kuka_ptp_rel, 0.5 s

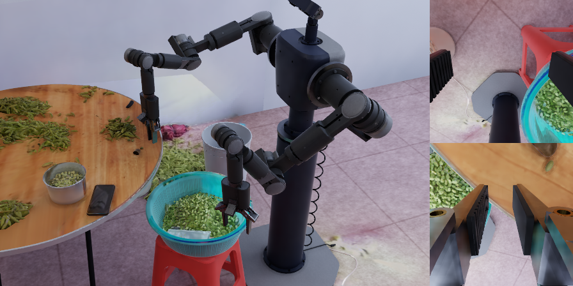R joints -15 94 56 -46 35 113 11, 597 -130 78, 0 0 -100, 32 -95 0, 21. L joints -130 -105 89 -104 22 146 -33, 453 418 30, -5 2 -100, 66 -75 -5, 75. Camera 919 1472 1157, -29 -77 -56, -94 35 0

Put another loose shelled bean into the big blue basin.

R: PTP_REL {A1 -3.32, A2 -2.51, A3 4.38, A4 3.89, A5 -5.67, A6 -4.96, A7 -7.41}
R: GRIP(22.4)
